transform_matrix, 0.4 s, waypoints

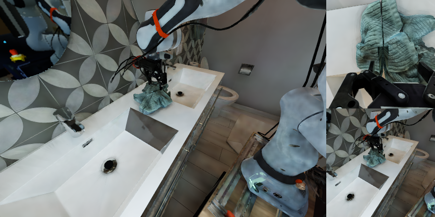R 609 84 102, 2 1 -100, 99 12 2, 87. Camera 124 445 446, 58 -50 -65, -66 -75 0
matrix: -0.121 0.992 0.022 0.609 0.993 0.121 0.008 0.084 0.006 0.023 -1.000 0.102; gripper: 0.087

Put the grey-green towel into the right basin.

matrix: -0.121 0.992 0.022 0.611 0.993 0.121 0.007 0.083 0.005 0.023 -1.000 0.057
